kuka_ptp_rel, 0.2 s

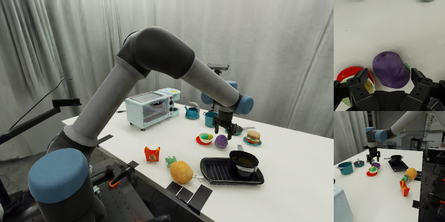R joints -190 -48 79 -121 -90 -4, 733 7 69, 0 0 -100, -11 -99 0, 76. Camera 30 -385 509, 57 74 -36, 79 -62 -1

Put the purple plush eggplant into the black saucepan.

PTP_REL {A1 -0.01, A2 0.48, A3 0.24, A4 -0.72, A5 0.00, A6 -0.01}
GRIP(76.4)
